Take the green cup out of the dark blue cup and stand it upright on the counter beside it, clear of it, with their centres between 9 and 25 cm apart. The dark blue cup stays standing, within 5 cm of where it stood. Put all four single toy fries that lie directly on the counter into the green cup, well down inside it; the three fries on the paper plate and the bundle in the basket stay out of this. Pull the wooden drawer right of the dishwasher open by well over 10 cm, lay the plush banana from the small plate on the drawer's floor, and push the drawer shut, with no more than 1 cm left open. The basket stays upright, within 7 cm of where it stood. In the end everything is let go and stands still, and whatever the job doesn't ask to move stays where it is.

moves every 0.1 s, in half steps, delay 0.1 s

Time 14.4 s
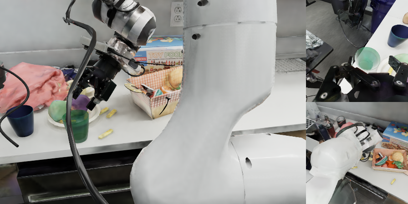C529 R444604430443564448433500574088e516500366

hold
R501496498
R501498498
R501498498
R501498498
R517516512510498489494
R533534527520496481494
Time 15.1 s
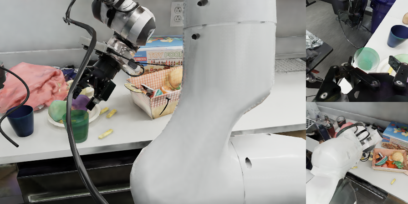C529 R443605430443564448432501574088e516500366

R544552545531496474489
R549560556536496470494
R549564558539496467488
R549568556539494467494
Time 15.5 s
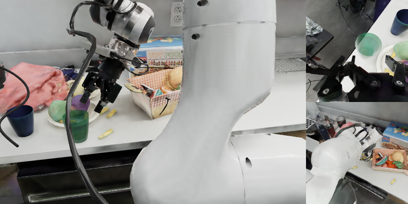C529 R451611436454576454430500571075e515500366

R547566546541494467489
R545562540541492467494
R542552529539492467486
R542542520539492467491
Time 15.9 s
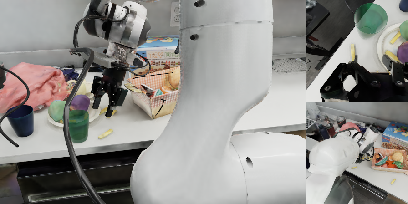C529 R458620444469590468427499568064e513500366

R543520498539494467478
R544504477539494467485
R532492469531496476487
R523480461525496484482
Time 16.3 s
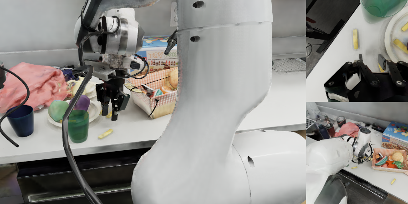C529 R464625446487598483424501566042e511498362

R517476461520496489486
R518478465518498489486
R515482467516498492492
R511486470515498492500
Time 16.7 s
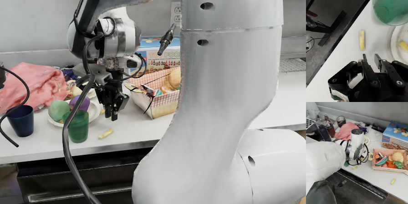C529 R466623442494599491424502565026e512494355

R508488473515498494500
R508488473513498495500
R506488474513498495500
R505490478512498497500
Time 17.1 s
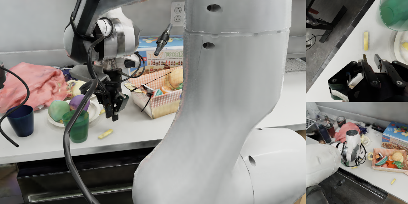C529 R467621439499600495423503564026e512492351

R502492485510498500500
R501496489507498502500
R502498491507498502500
R500500494505498503500
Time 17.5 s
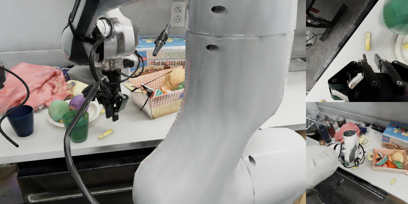C529 R467620438500600497423502564026e513491348

R500500492
R499498494
R499496496
hold
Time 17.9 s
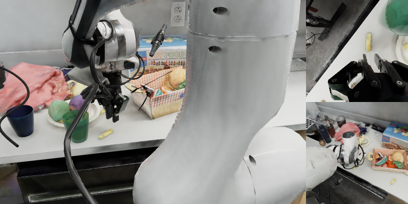C529 R467620437500600499423501564026e513491347

hold
hold
hold
hold
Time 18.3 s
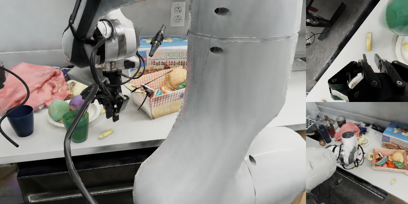C529 R468620437500600500423500564026e513491346

R498502500
R496502501
hold
hold
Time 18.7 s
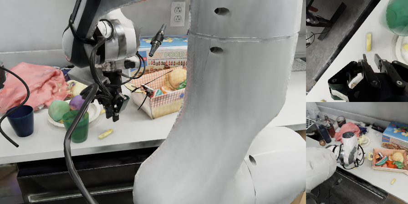C529 R467620437499600499423500564026e513491346

R493522498500498500500
R490538494
R488550493
R488546495
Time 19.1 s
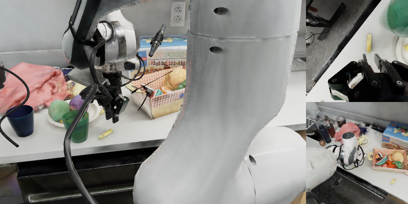C529 R467622436499600499422500563026e513491347

R489542499
R492534502
R495524503
R494522501
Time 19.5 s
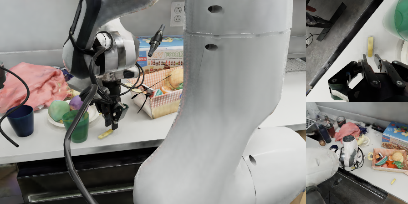C529 R466627436499600499422500563026e511492350

R494522501
R496524501
R496526501
R496524501
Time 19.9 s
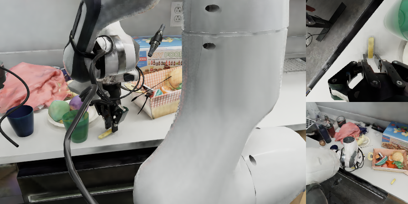C529 R466629436499600499422500563026e511493351

R498522500
R498518500
R498512500
R498508500
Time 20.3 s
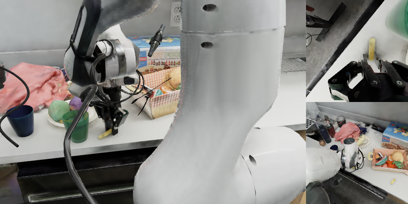C529 R466631435499600499422500563026e510493352

R498508500
R498508500
R498508500
R498508500
R498508500
R498508500
R498508500
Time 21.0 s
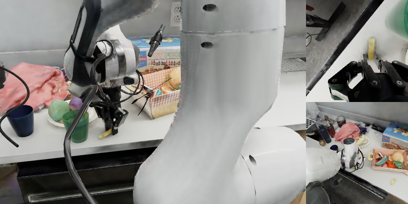C529 R466631436499600499422500562026e510493353

R500508500
R500508500
R500508500
R498508500
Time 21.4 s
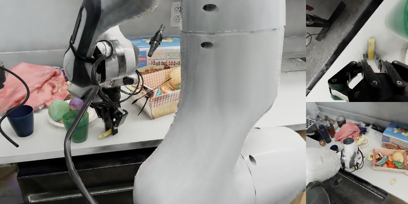C529 R466631436499600500422500563026e510493352

R496506501
R496506501500500498473
R498506500500500498473
R498506500500500498477
R498508500498500500486
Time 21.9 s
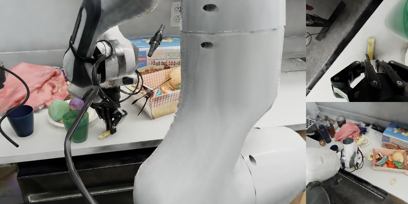C529 R466631436500600500422500563013e510493352

R498508500498500500488
R498506500498500500488
R498506500498500500488
R498506500
R498508500
R498506500
R498506500
R498496500500498500490
R500486500
R498462499506500492490
R498438499514502488490
R497440497512502489490
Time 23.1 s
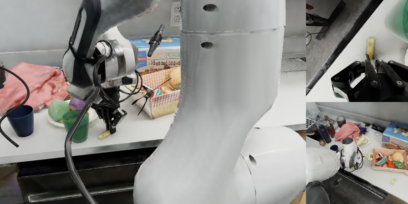C529 R466631436502600501422500563012e510493352

R501444496509502494490
R511454495
R519464493
R521470493
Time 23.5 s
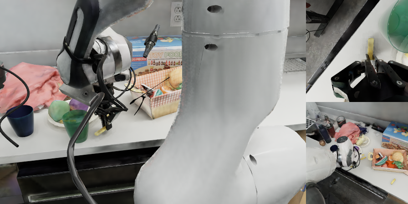C529 R463628436504600506422499563012e510492350

R519470493
R517472494
R511478493
R505486495
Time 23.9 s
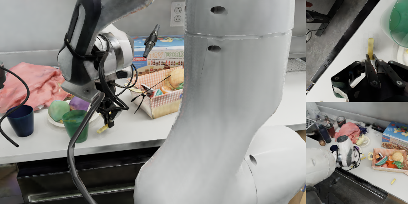C529 R465625436505600506423500564012e511491348

R501496496
R500504498
R498508500
R499506502
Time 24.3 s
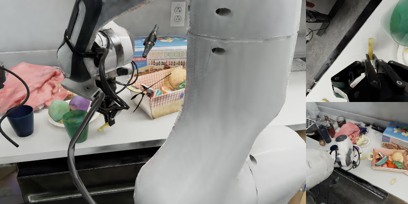C529 R466623435505600506423500563012e512491346

R497506505
R497504505
R497504505
R497504505
R497504505
R497504505
R496502507
R496502507
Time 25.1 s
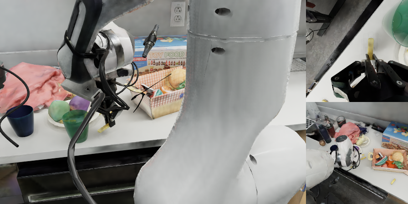C529 R466624435506600506423501563012e512491346

R496500507
R498500507
R497500505
hold
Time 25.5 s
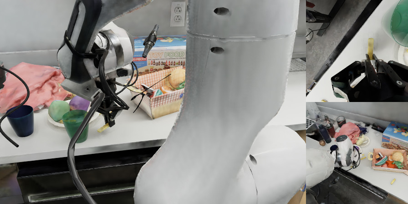C529 R466624435506600506423501563012e512491347

hold
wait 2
R499486502509490496490
R498470507520482491490
R495456505529476484490
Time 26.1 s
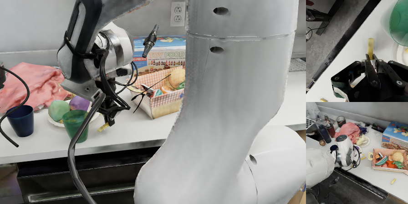C529 R465623437507599510420500560012e512491346

R496444501533474484490
R498436492535474483490
R501434489537474484490
R505434488537474484490
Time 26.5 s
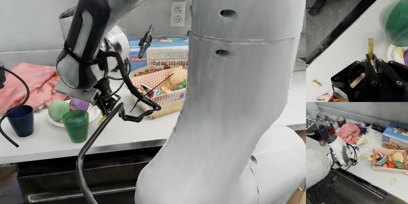C529 R463617440513596526412499547012e512490343

R505436486538474486490
R502440485538474486490
R498442484538474486490
R495448481537472484490
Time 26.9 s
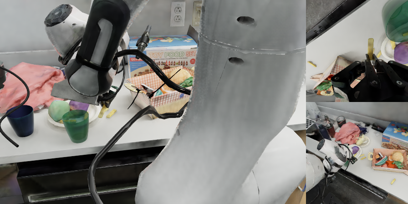C529 R462609442516587546405500533012e515488337

R491450482537472484490
R484452477536472489490
R478452477535470491490
R458456465532468498490
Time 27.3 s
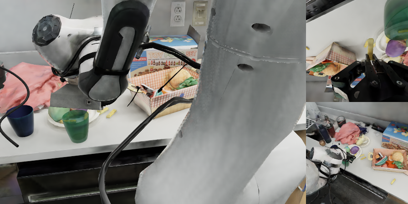C529 R459602442513574566401505515012e517487332

R447464460528470503490
R446470456522474507490
R451480459516478506490
R460486463512484507490
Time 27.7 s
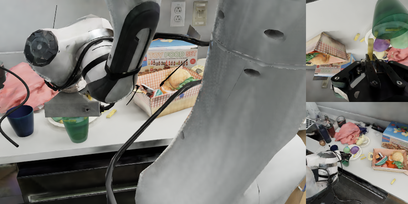C529 R451598439503566575400504501012e517486329

R467490467510486506490
R474490471510490506490
R479492474508492506490
R484494477506494507490
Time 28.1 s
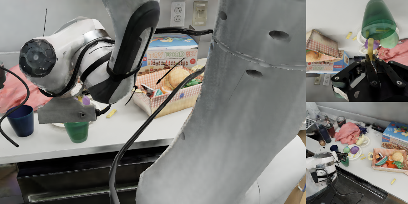C529 R444598436496563578400503493012e517486328

R486494479505494505490
R486496479505494505490
R486496479505494505490
R489498480503496505490
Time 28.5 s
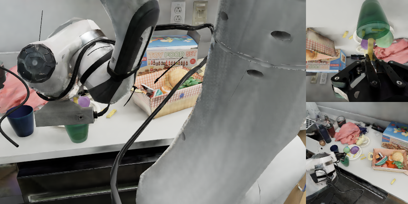C529 R441597434493561579401502489012e516486328

R496498483
R500498485
R503500487
R503500487
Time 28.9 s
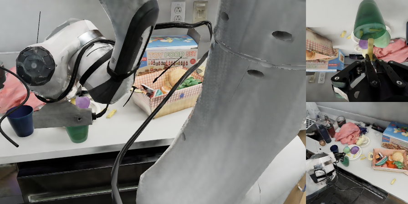C529 R440597434491560580401501488012e516486328

R503500487
R503498489
R504496493
R505492495
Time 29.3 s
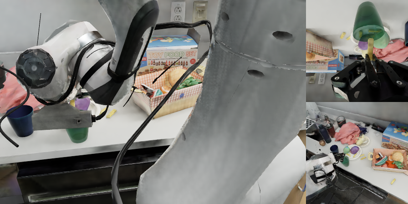C529 R440598432490560579401500488012e516486328

R506492499
R504494499
R502498501
hold
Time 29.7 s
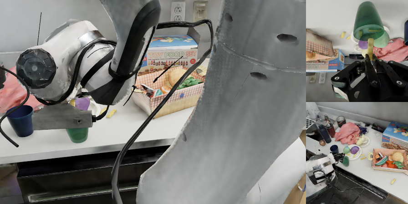C529 R440597432490559580401500488012e517486326

hold
hold
hold
hold
